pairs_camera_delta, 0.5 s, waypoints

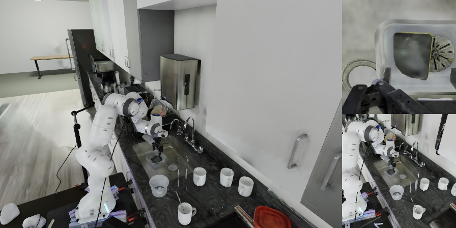R -118 318 1573, -1 91 41, -60 -34 72, 80. Camera 1054, 0 -91 -42

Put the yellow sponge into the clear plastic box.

position x=-14 y=-84 z=-79 rotation rx=+2.6 ry=+1.8 rz=-2.9 grip=+1
